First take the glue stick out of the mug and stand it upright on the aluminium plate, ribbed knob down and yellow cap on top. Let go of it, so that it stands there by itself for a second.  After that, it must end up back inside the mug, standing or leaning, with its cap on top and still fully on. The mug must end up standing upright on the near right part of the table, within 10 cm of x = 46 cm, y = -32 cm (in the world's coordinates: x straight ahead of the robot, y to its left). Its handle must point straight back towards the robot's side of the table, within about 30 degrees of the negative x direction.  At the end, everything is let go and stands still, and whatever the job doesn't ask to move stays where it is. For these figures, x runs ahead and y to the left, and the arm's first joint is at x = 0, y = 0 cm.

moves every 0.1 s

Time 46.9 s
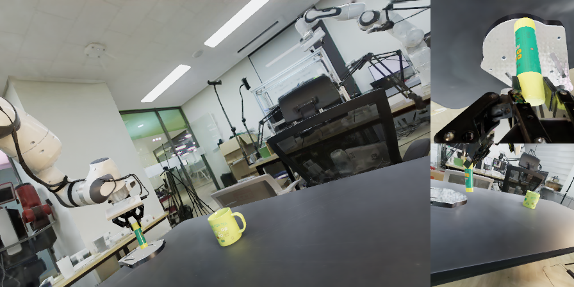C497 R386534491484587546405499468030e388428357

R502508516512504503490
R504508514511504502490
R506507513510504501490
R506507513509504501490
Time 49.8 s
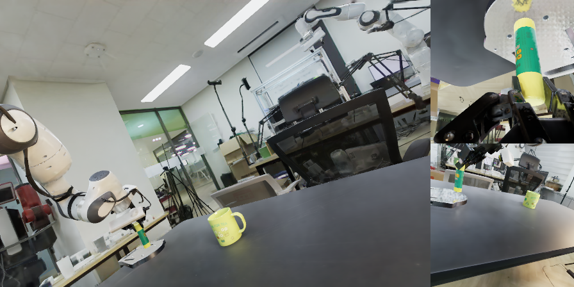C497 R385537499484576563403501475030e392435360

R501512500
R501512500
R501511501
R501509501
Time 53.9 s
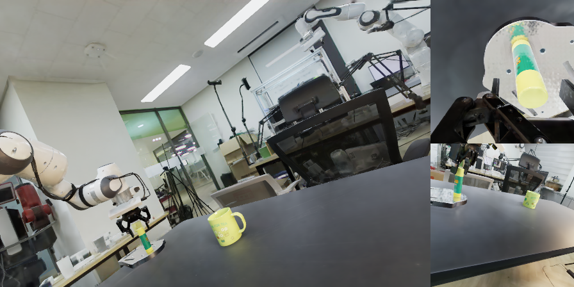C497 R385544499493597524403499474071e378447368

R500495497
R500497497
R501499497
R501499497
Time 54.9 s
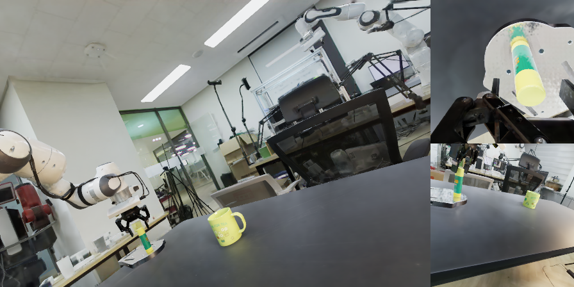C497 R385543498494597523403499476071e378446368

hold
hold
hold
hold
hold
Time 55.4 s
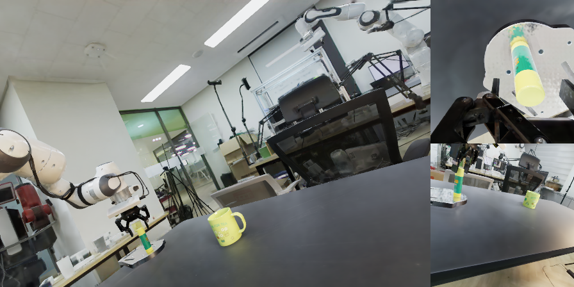C497 R385542498494597523403499476071e378446368

R499501501501500500460
R499501501501500500460
R500501502501500500460
R499500502501500500460
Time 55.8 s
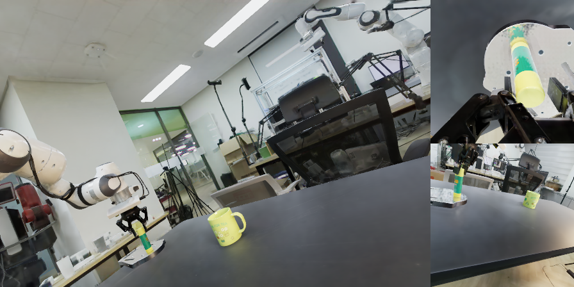C497 R385543498494597523403499476042e378446368

R499500502501500500460
R500500501500500500464
R506491497500500500471
R512481494500500500471
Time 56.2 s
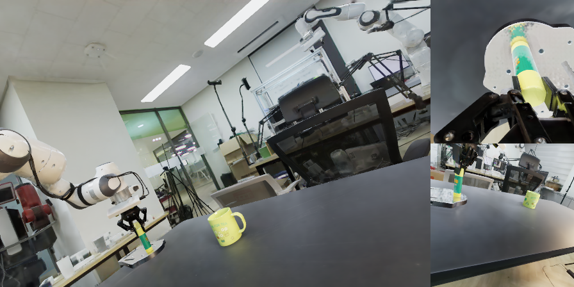C497 R385542498494597523403500476030e378445367

R524471486500501500471
R533464479
R539467472499501500490
R540472469
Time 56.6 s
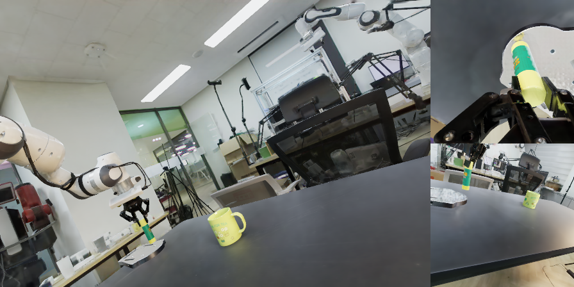C497 R395533495495597524403501477030e381438364

R537479468499501501490
R535483468499501501490
R535485469499502501490
R535485470
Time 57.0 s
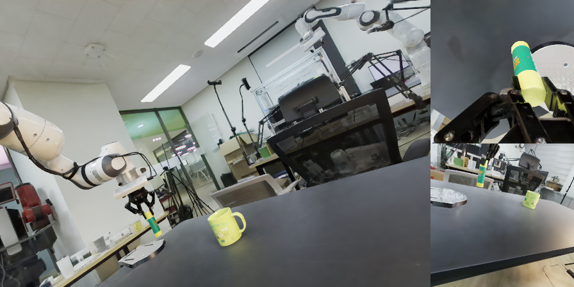C497 R407528486496597523402501479030e385430358

R535484471500502502490
R536483472
R536483473
R535482473501502502490
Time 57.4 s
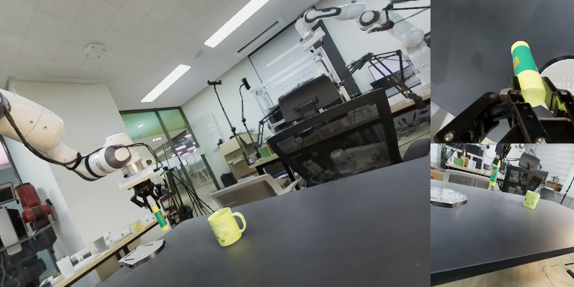C497 R420524478497597522402502481030e389424353

R535483474501502503490
R534483474501502503490
R535484474501502503490
R536485474501502503490
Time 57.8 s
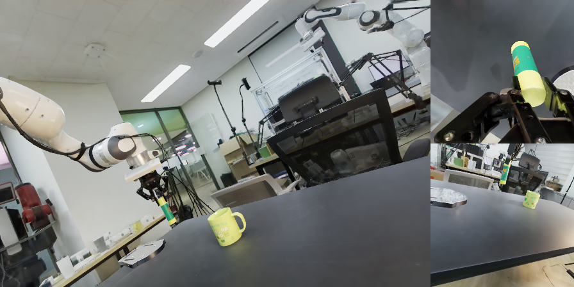C497 R432520470498597523401502483030e392420348

R535486474501502503490
R536489474501502503490
R536491473501502503490
R536493474500502503490
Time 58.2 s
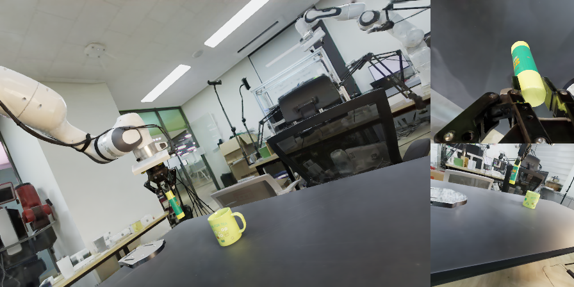C497 R444518462498597523401502486030e395417344

R537495474500502503490
R537497474500502503490
R537498474501502503490
R537499474501502503490
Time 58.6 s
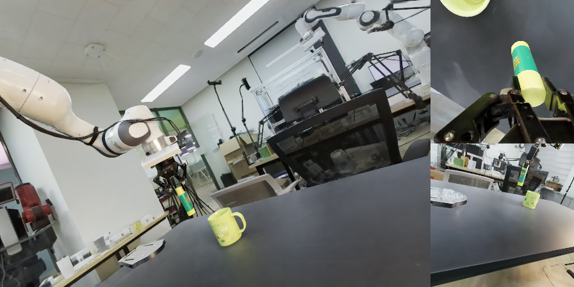C497 R457518454499597523401502488030e399416341

R537499475501502503490
R538498476501502503490
R538498477501502503490
R536498478501502503490
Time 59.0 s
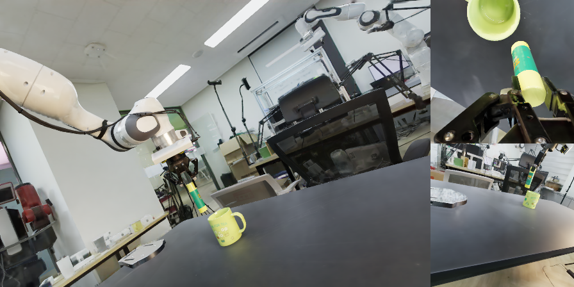C497 R469519446500597523400502490030e402416339

R532498480501502503490
R524499485501501503490
R519499489501501503490
R515499492501501503490
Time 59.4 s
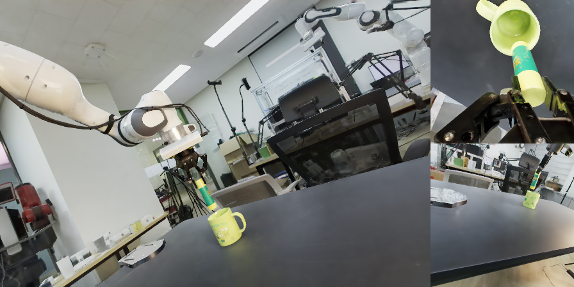C497 R478519440501597523400502492030e405416337

R513499494501501503490
R512499495501500504490
R511499496500500504490
R510499497500500503490
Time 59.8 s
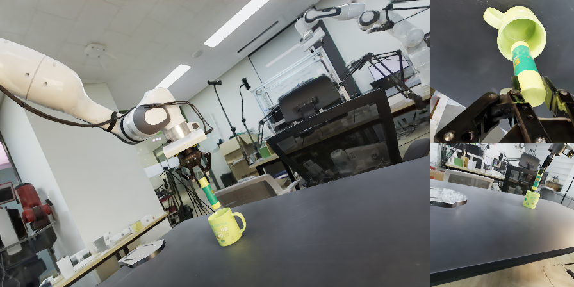C497 R481519437500597523400502493030e406416336

R510499499501500503490
R510498501501500503490
R510499501501500503490
R508499502501500503490
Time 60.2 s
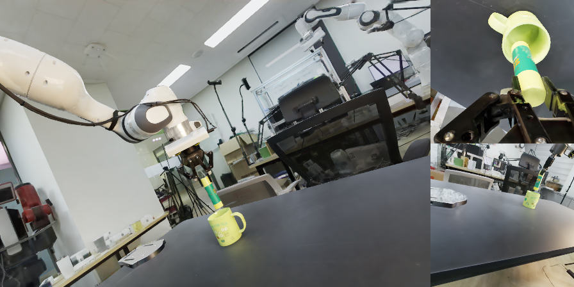C497 R483519435500597523400502493030e407416336

R506498504501500503490
R504498506501500503490
R503498506501500503490
R503498507501500503490
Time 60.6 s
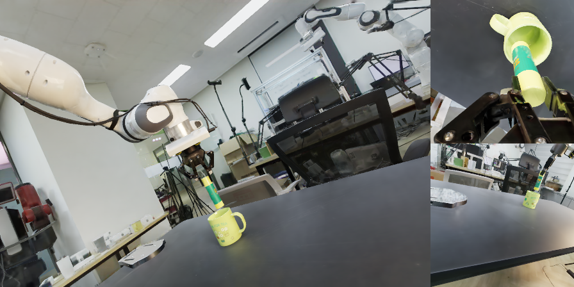C497 R484519435500597523400502493030e407416336

R503498507501500503490
R504499506
R504500505
R502502504
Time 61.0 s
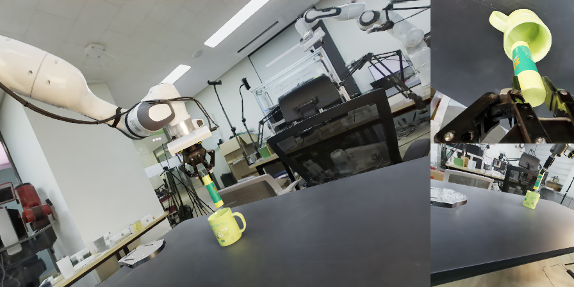C497 R484518436498597524400500493030e408417337

R501502503
hold
hold
hold
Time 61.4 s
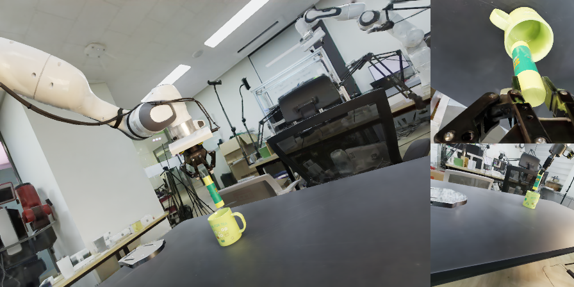C497 R485519437498597524400500493030e408418338

R499498498
R499499498
R499499498
R499499498
R499499498
R499499498
R498509498
R498519498
R498533498
R500544500
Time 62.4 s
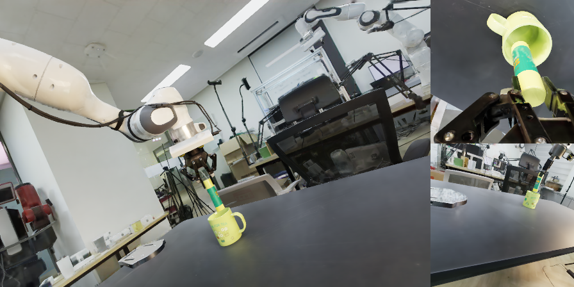C497 R484522436497597523400498493030e408418338

R502536503
R502536504
R502532505
R502530504
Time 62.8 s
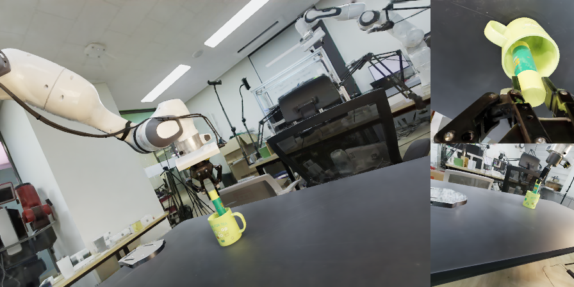C497 R484533435497598522400498493030e410422341

R502525504
R503522504
R503519504
R503516503
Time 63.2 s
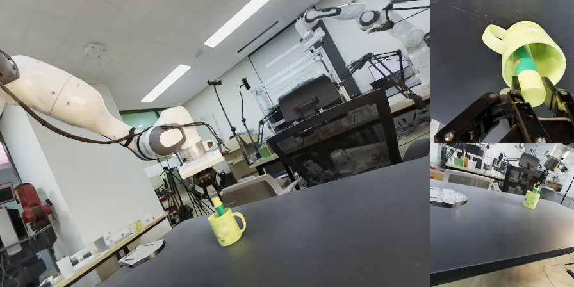C497 R484539435497598521400498493030e411424343

R503515503
R503514503
R502514503
R502514503
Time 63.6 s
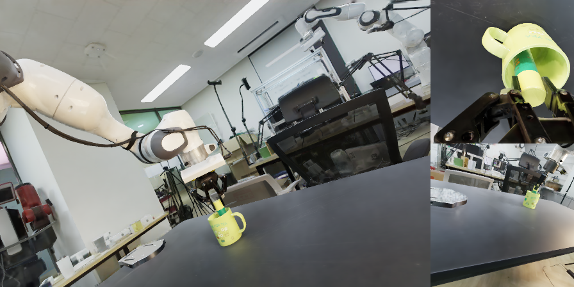C497 R484542435497598522400498493030e412425343

R502513503
R502510503
R502507503
R502505503
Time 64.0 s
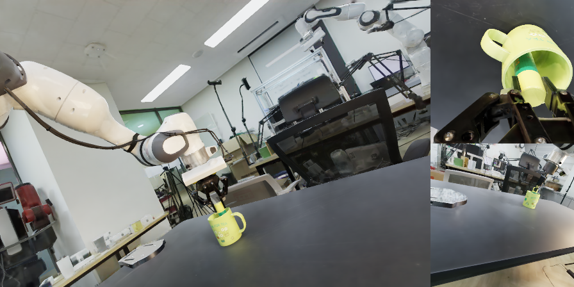C497 R484544435497598521400498493030e412426344

R502504503
R502504502
R501503501
hold
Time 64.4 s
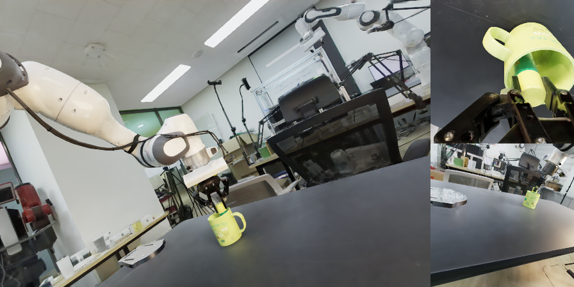C497 R484545436498597523400499493030e413427344

hold
hold
hold
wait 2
R500499500500500500529
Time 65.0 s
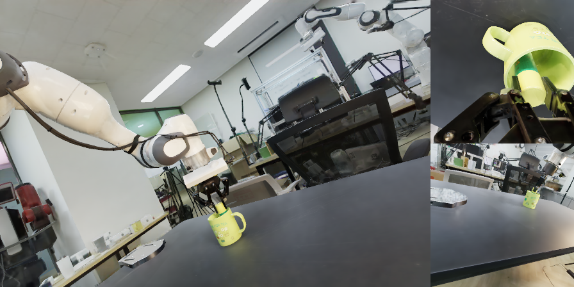C497 R484545436498597524400500493030e413427344

R500499500500500500529
R500499500500500500529
R500499500500500500521
R500491500500500500511
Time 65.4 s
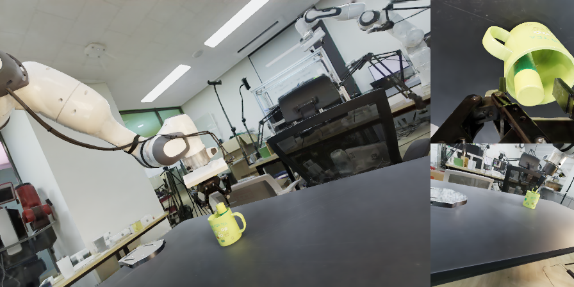C497 R484545436498597524400500493058e413426343

R500483500
R498473499
R495467498
R485471495499500500472
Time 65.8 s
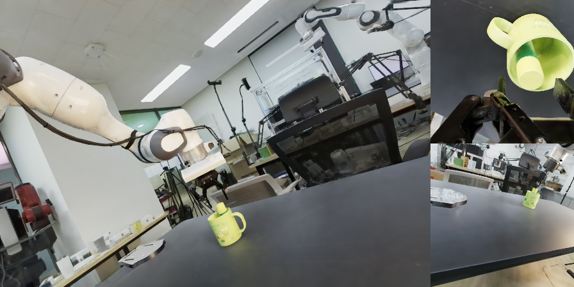C497 R485539438499597526400501493058e412424342

R475479493498501500472
R464491490497501499475
R460499489497502498486
R469502489497502498500
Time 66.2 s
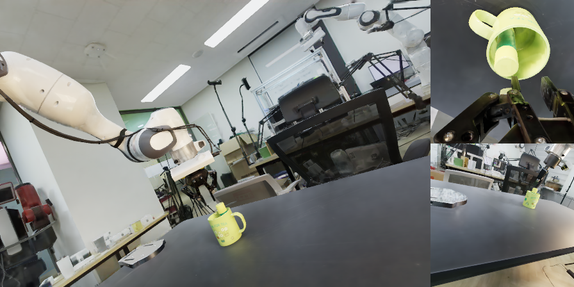C497 R476536438499596527400501492031e408420340

R476507488497502498500
R484510488497502497500
R489511489498503497500
R492512490498503498500
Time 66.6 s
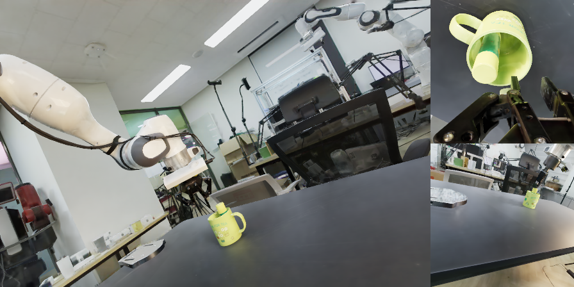C497 R471539437500597526400502493031e406418340

R495511492498502498500
R497509494498502499500
R498509496
R499510498
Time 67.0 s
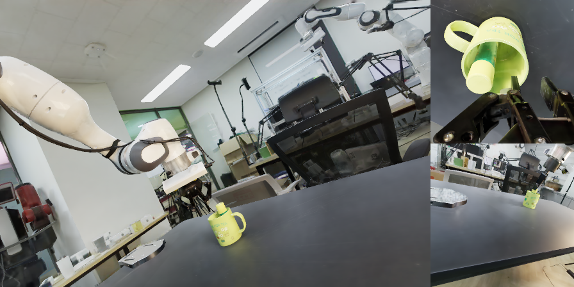C497 R470541436501597526400503493031e405418340

R499512499
R499511499
R500509500
R500506500
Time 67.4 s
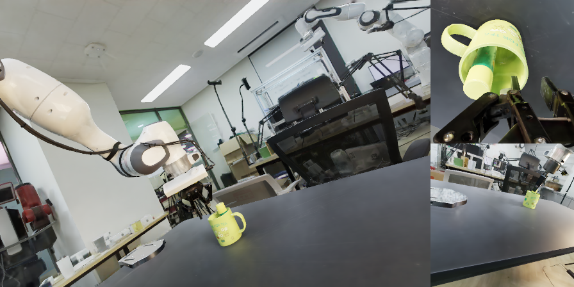C497 R470543435501597525400503493031e406419341

R500504500
R500503500
R500503500
R500503500
R500502500
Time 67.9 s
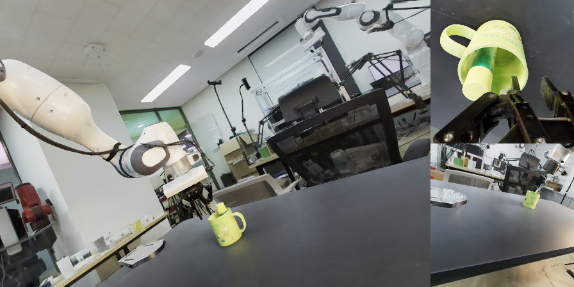C497 R470544435501597525400503494031e406419341

hold
hold
hold
hold
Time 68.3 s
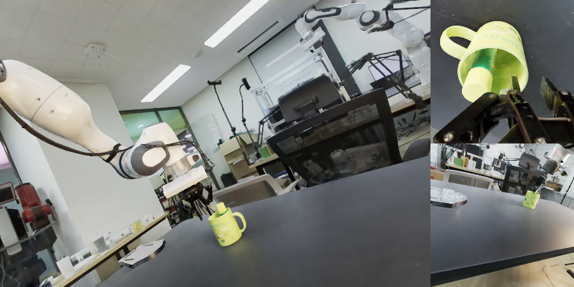C497 R470544435502597524400503495031e406420341

hold
R501506500
R501512500
R501517500
R501520500
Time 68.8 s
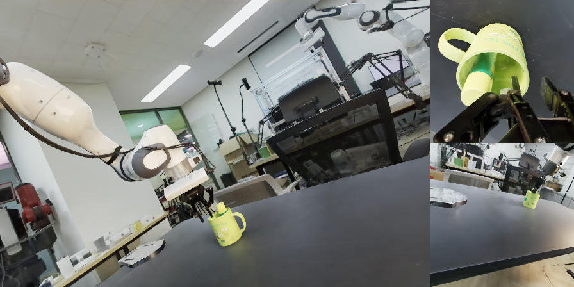C497 R470547435502597524400504495031e406421342

R500517501
R501513501
R501507502501499500492
R502503502501499500492
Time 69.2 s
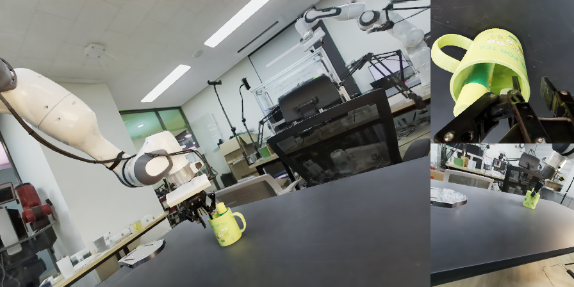C497 R470551435503597524400504495027e407422344

R502500502501499501470
R501499502501499501477
R501499501501499501479
R501500501501499501490
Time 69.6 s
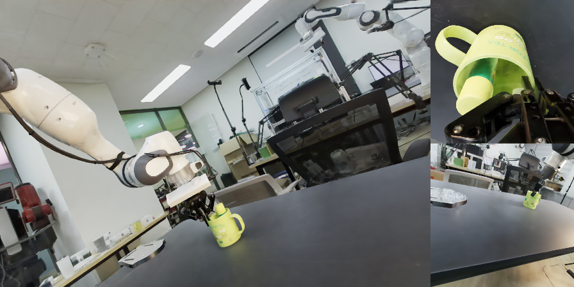C497 R470551435503597524400504495008e407423344

R501500501500499501493
R501500501500499501493
R502492497500501501493
R504485493500503501493
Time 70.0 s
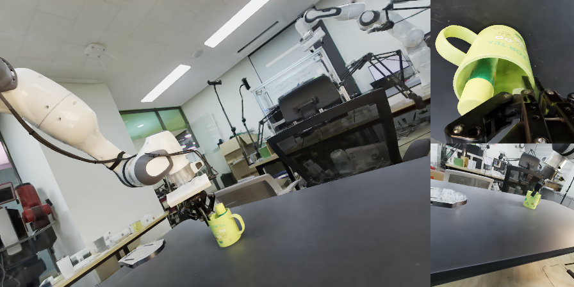C497 R470551435503597524400504495008e407422343

R507478485500508501493
R510472477500513501493
R512471467500519501493
R512472458500523501493
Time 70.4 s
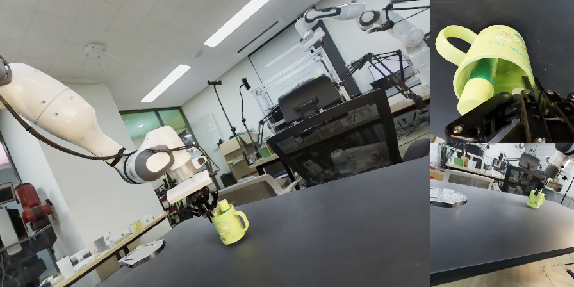C497 R475549431505597524400504503008e408421342

R511476452500526501493
R511480450501528500493
R511482450501529499493
R511483451502529499493
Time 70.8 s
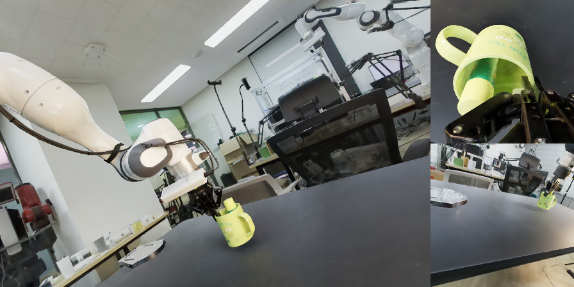C497 R482546416510597520405504531008e405416337

R511483452502529499493
R512483452502529499493
R513483452502529499493
R513483452502529499493
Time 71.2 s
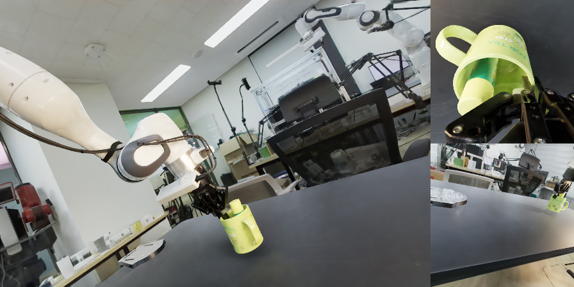C497 R488545402515597516417504556008e403413335

R513484453502529498493
R513485453502528498493
R513487453501528498493
R513489453501528498493
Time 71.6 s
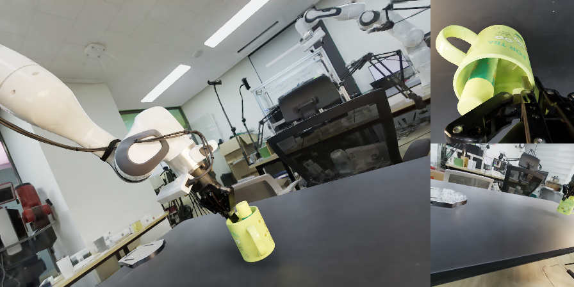C497 R494545388520597511435504576008e402411333

R513491454501528498493
R514492454501528498493
R514493455502528498493
R515494455502528498493
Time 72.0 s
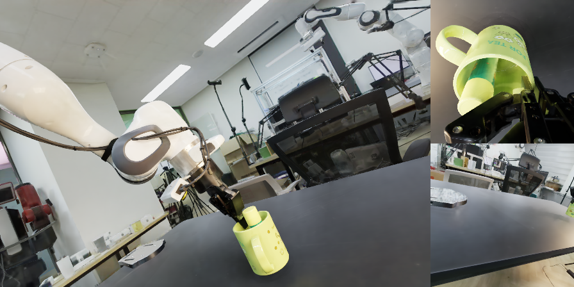C497 R499545374522597505459504591008e402411332

R516495455501528498493
R517496455501528498493
R517498455501528498493
R516499458500526499493
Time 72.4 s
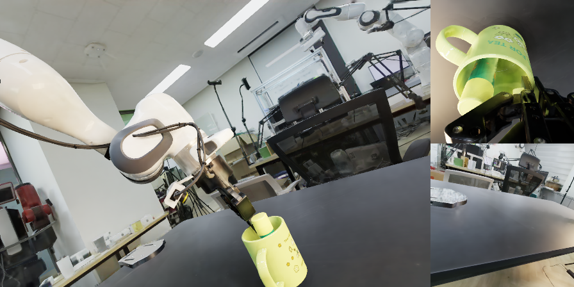C497 R505546359524597500484504599008e403411332

R511499469500520499493
R509501475500518499493
R507502481501516500493
R506503483501515500493
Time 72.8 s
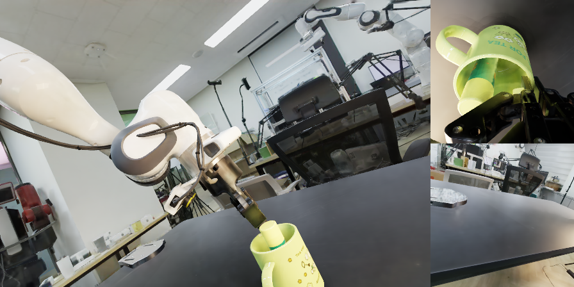C497 R508548351524597495500505600008e404413333

R506501486501513500493
R506502488501511500493
R507501491501509500493
R507502493501508500493
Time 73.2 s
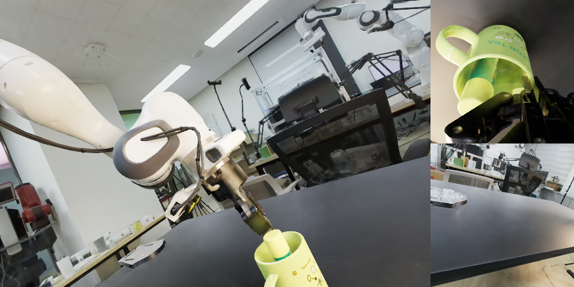C497 R509550347524597493508505600008e405414334

R506502494502507500493
R506502495502507500493
R505502496502506500493
R505501498502506499493
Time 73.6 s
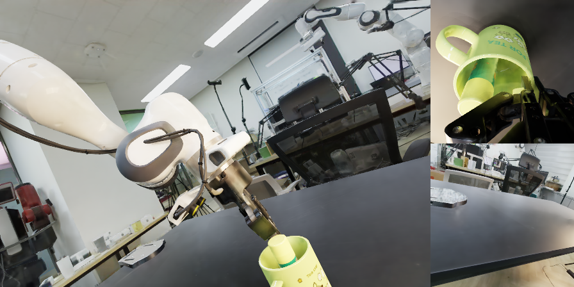C497 R510551345523597493511505599008e407415335

R504501499501505499493
R503501499501504499493
R502501500501504500493
R502501500501504500493
R502501500501504500493
